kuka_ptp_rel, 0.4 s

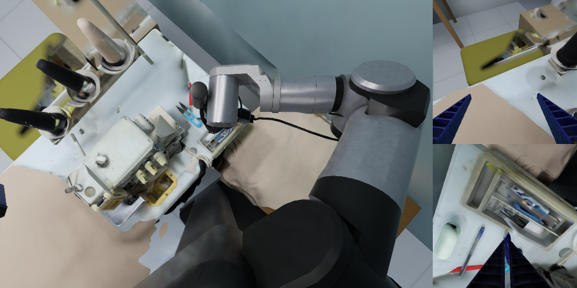R joints -23 -67 44 -117 -55 71 96, 262 -274 38, 0 0 -100, -70 72 0, 8. L joints -3 29 24 -126 46 74 103, 437 331 230, 78 -19 -60, -26 -97 -3, 103. Camera 169 -201 727, 2 -4 -100, -60 -80 2

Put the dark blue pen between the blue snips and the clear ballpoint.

R: PTP_REL {A1 -0.91, A2 2.59, A3 -1.44, A4 1.61, A5 0.67, A6 2.41, A7 7.56}
R: GRIP(0.0)
